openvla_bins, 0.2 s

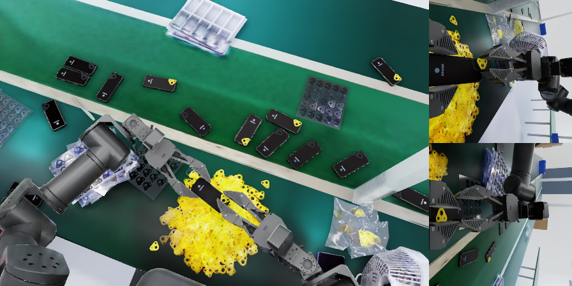R 27 147 831, -72 -47 51, 64 -73 23, 20. L -36 122 876, 75 65 12, -63 76 -17, 46. Camera 950, 0 -37 -93

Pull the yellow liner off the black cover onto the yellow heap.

144 137 118 121 134 130 32 128 128 128 128 128 128 2
